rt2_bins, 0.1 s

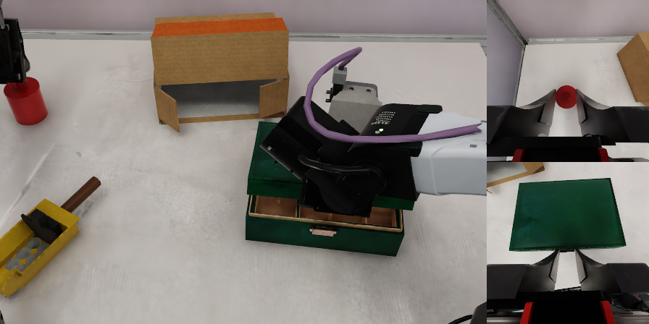R 219 -124 132, 74 -9 -67, -12 -99 0, 34. L 510 396 120, 92 -2 -40, -3 -100 0, 39. Camera -246 -5 699, 67 0 -74, 1 -100 1

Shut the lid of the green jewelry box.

0 126 128 121 128 128 129 255 128 128 128 128 128 128 130
